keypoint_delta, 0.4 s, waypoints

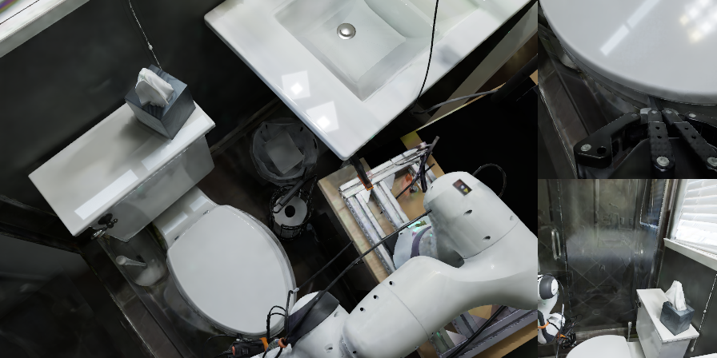R -96 1407 -120, -35 79 50, 93 36 9, 0. Camera 1040, 0 96 28, 100 0 0

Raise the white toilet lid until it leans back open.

R516482499482461532480455544
